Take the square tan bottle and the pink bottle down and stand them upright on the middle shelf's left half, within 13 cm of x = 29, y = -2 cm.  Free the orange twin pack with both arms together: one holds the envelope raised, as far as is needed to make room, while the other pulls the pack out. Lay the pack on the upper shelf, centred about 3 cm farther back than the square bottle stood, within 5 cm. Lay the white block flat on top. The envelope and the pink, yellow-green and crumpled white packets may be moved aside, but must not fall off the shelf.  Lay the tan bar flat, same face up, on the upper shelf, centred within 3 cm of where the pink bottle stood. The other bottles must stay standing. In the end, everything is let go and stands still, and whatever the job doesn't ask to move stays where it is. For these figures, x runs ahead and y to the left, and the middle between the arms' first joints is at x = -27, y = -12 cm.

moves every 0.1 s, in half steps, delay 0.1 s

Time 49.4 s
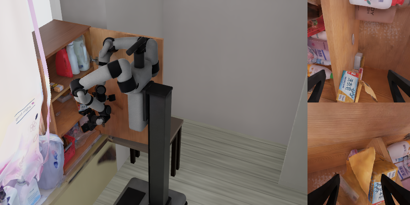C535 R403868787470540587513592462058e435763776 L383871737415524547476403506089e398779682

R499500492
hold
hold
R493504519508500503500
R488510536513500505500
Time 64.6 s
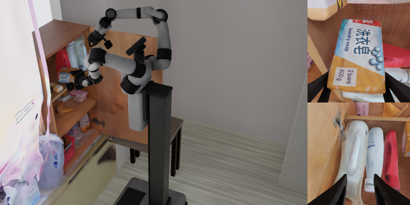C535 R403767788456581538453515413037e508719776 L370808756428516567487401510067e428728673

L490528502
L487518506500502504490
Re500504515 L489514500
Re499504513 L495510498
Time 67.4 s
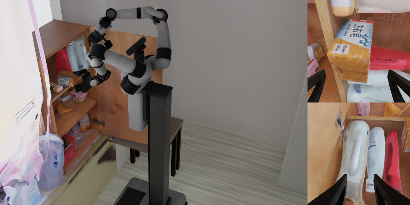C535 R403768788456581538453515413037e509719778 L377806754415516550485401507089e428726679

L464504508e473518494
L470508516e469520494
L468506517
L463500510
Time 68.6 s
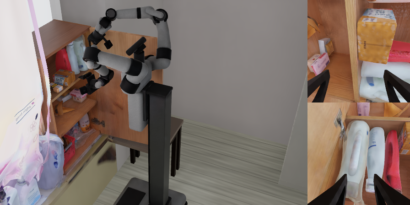C535 R403768788456581538453515413037e509719778 L385820758418527551477404513076e419733685

L531618574488512483486
L531616578491514484492
L522610582494516492491
L520606583498516495500
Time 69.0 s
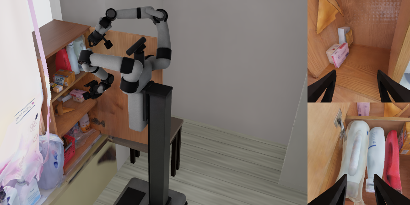C535 R403768788456581538453515413037e509719778 L388841773425537554470407521058e409748702

L515604586502516499494e479608565
L511606583503518501500e487610559
L508602582503518501493
L507598578501516502500
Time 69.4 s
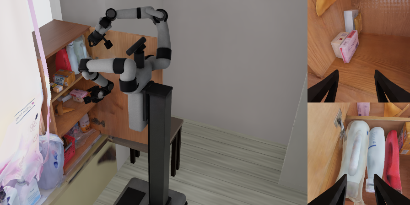C535 R403768788456581538453515413037e509719778 L387860789430535562474406523050e405767715

L499572571502512499500
L491550559503508497500
L476534548
L466526546e523528531
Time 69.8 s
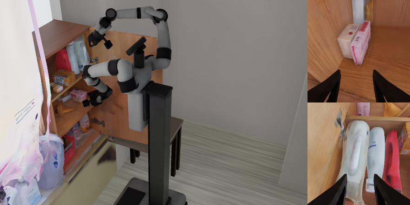C535 R403768788456581538453515413037e509719778 L382873803433533567477406523046e408781723

L487520525e517514523
L507508515
L516506506
L513504505
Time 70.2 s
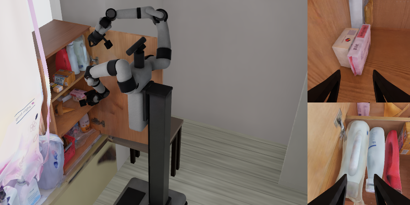C535 R403768788456581538453515413037e509719778 L378875806433532567478405523046e410783726

L510504502
L510504502
L508502503
L505502502
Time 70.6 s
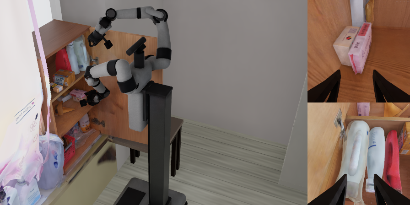C535 R403768788456581538453515413037e509719778 L379875806434533567477406523046e410783726

hold
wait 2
L492506510
L484510523
L476510530
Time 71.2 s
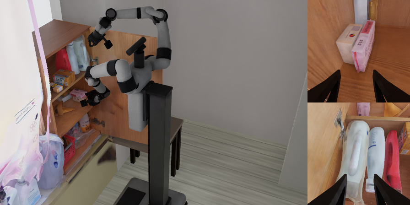C535 R403768788456581538453515413037e509719778 L380877807434534567475406524046e411784727

L476510529
L480512524
L483508521
L484508518
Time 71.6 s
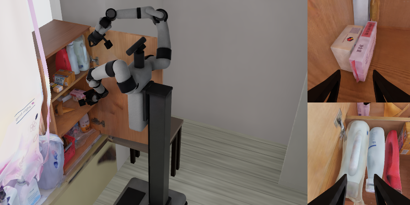C535 R403768788456581538453515413037e509719778 L375879812434534567475406523046e413789729

L481508517
L489504509499500503466
L495500504499500503466
L496498502499500503479
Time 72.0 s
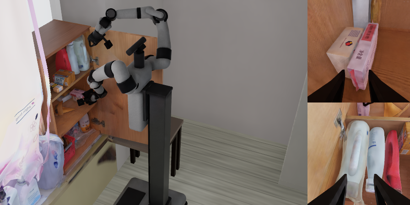C535 R403768788456581538453515413037e509719778 L373880815434534567475406523030e414792730

L497500499499500503487
L499500498498502501487
L500500500498502501487
L495500498
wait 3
L506482493505500506490
L512462488512500512490
L512468453511498510490
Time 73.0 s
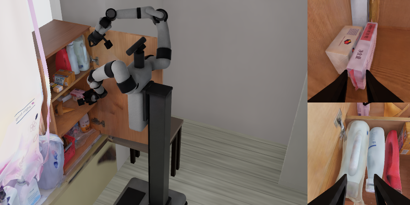C535 R403768788456581538453515413037e509719778 L376879814434531569478405521026e413790729

L495478421507492510490
L485490399504490509490
L480492393503488507490
L484488397504490509490
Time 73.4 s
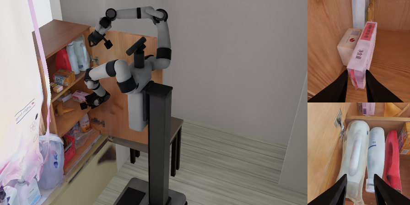C535 R403768788456581538453515413037e509719778 L379877801432526568479404517026e408786723

L489492398504490509490
L485498399503490507490
L483502404503492507490
L475512415502494505490
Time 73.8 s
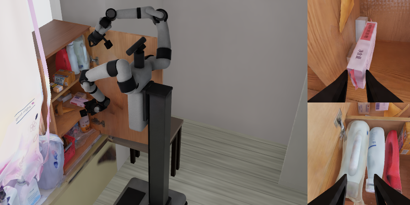C535 R403768788456581538453515413037e509719778 L379878780427522565483403514025e403784714

L473524426502496504490
L473530435
L473534435e489530457
L477524460e491528467
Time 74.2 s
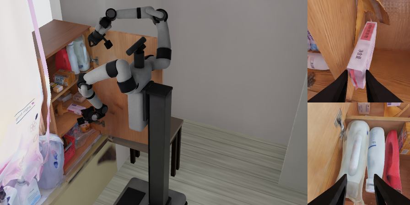C535 R403768788456581538453515413037e509719778 L376884768427523564483403515025e402787709

L485518481
L490514498
L494512505
L496504506503500503518
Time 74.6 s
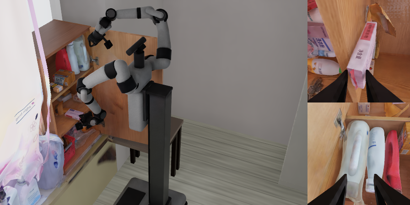C535 R403768788456581538453515413037e509719778 L374889763426522563484403515025e401791705

L498498505503500501518
L498496505503500501515
L497494503
L495494504
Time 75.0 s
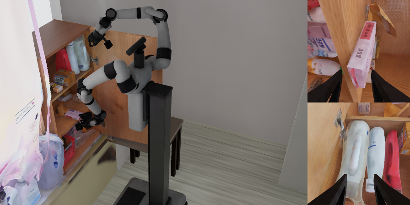C535 R403768788456581538453515413037e509719778 L374890763426522563484402515042e401792705

L497494503
L496496502
L515492489502498499500
L535488475503498497500
L537476503510496474493
L514462531515490456493
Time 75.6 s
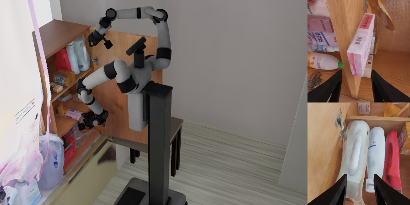C535 R403768788456581538453515413037e509719778 L380888763427523565479403511041e401790704

L496438563521486449488
L496438568521488449493
L500454564519486445489
L495460562519484445493
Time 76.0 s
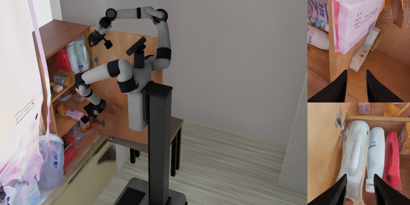C535 R403768788456581538453515413037e509719778 L382879776434539564446416496026e399781702

L487474569523480448491
L482488572523476448500
L477504576522474446493
L482512576520474447500
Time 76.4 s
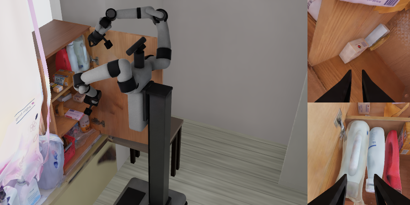C535 R403768788456581538453515413037e509719778 L380873792443552563421444475014e398780701

L483514580520474447495
L494510588522476446500
L489510588522474446493
L490512586522474446500
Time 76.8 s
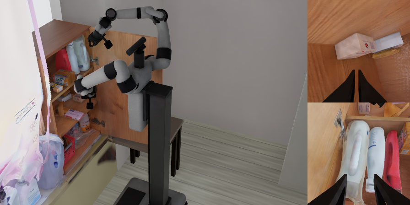C535 R403768788456581538453515413037e509719778 L374874808451561562414480453002e399790705

L501512550511486466500
L514512516503498488500
L514510498
L507508497
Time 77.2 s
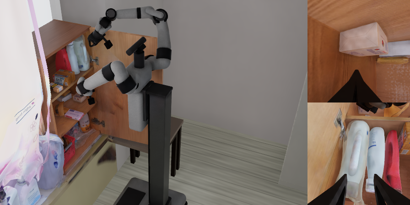C535 R403768788456581538453515413037e509719778 L372874817457564563417500444000e401796711

L505504498
L505504498
L504504498
L504502498
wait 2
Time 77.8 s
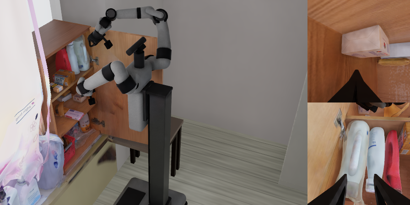C535 R403768788456581538453515413037e509719778 L373874817457564564417500444000e401796711

hold
hold
L487506515
L475514531
L466518542
